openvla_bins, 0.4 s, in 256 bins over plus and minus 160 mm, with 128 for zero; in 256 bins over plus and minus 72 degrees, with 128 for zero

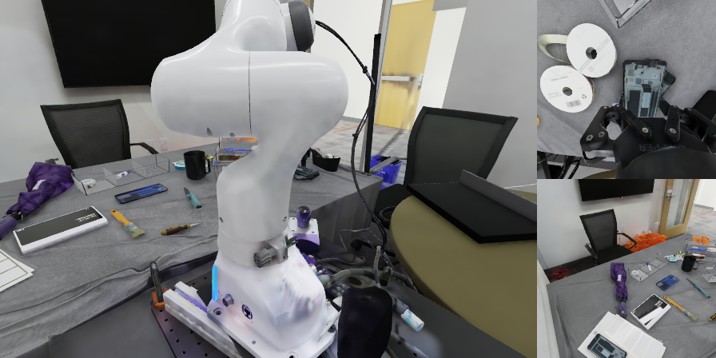R 126 -40 1176, 0 92 38, 65 -29 70, 76. Camera 433, 0 -92 -38

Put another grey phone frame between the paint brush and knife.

127 116 122 128 128 128 163
